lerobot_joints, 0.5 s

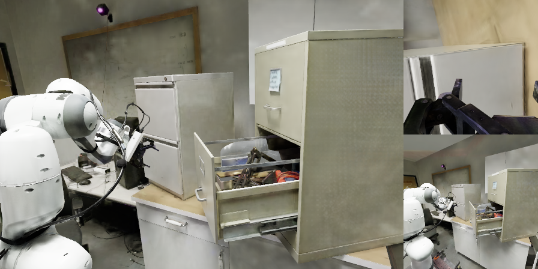R joints 5 5 28 -117 -68 132 10, 620 253 282, 72 -32 -61, -57 24 -79, 83. Camera -174 -568 662, 81 54 -24, 54 -84 -6
{"j1.pos": 4.9, "j2.pos": 4.7, "j3.pos": 28.5, "j4.pos": -117.2, "j5.pos": -68.1, "j6.pos": 132.2, "j7.pos": 10.4, "grip.pos": 100}

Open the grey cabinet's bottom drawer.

{"j1.pos": 4.9, "j2.pos": 10.4, "j3.pos": 27.4, "j4.pos": -112.1, "j5.pos": -80.1, "j6.pos": 135.0, "j7.pos": 13.1, "grip.pos": 100}
